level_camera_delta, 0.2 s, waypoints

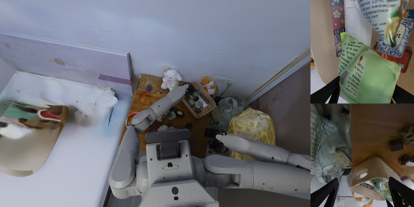R 398 1161 249, 6 94 34, -99 0 16, 76. L 300 1246 618, 40 88 26, -71 48 -51, 59. Camera 1375, -1 92 38, 100 2 0

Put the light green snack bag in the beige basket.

R500500500500500500501 L500507500500500501495
